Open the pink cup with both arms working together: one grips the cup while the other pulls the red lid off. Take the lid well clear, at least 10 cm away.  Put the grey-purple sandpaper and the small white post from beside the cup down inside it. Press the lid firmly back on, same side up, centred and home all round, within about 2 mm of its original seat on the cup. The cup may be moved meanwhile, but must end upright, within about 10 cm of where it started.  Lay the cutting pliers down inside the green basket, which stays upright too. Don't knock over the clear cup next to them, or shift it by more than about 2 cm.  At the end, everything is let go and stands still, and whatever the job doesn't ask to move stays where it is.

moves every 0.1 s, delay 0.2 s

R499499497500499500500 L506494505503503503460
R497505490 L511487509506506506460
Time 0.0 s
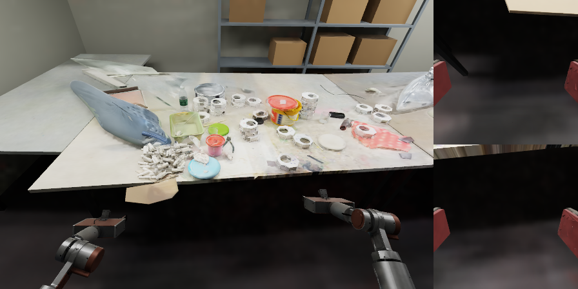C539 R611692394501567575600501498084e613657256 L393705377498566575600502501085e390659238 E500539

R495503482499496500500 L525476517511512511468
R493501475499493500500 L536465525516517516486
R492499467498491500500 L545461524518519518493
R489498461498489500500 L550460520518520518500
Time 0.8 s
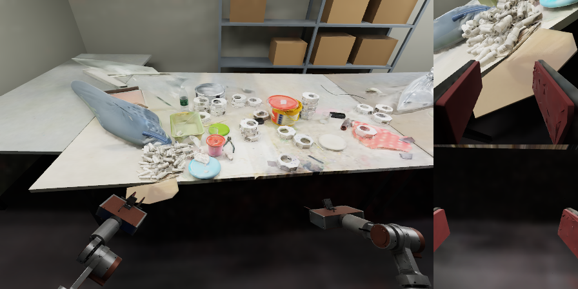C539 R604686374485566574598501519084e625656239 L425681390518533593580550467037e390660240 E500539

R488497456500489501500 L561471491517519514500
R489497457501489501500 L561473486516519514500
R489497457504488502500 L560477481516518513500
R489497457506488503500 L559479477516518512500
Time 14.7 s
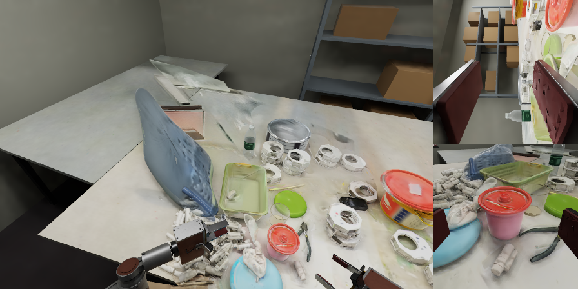C538 R586669314443525578580499559084e634630175 L511657339591501542499600499037e384655249 E500539

hold
R499508502
R497517504
R494536507
R491551509
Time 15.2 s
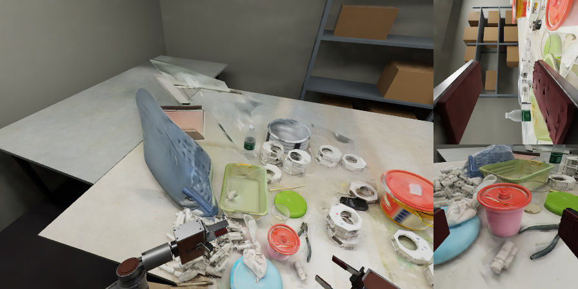C538 R586673314443526578581499559084e630633176 L511657339591501542499600499037e384655249 E500539

R486548515500501500500
R484541519
R485522519
R486507518
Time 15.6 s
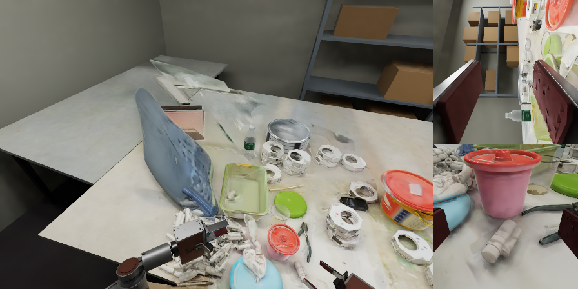C538 R582693319444526579581498558084e621641183 L511657339591501542499600499037e384655249 E500539

R492501511
R498500504
hold
hold
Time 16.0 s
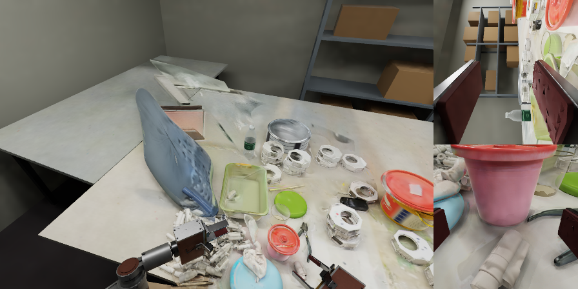C538 R578694324443525578581498559084e616645189 L511657339591501542499600499037e384655249 E500539

hold
R494502507
R488505515
R480507526
R475509533
R480505527
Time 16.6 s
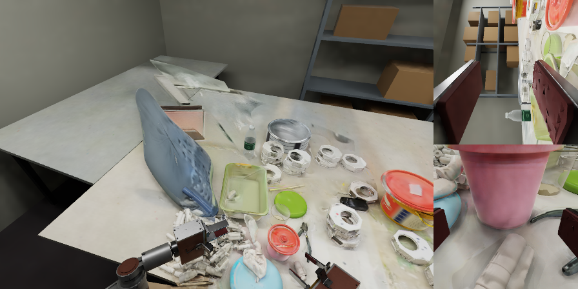C538 R574697329444526578581499559084e614648194 L511657339591501542499600499037e384655249 E500539

R486502519
R490501514
R492500511
R496500506500500501460
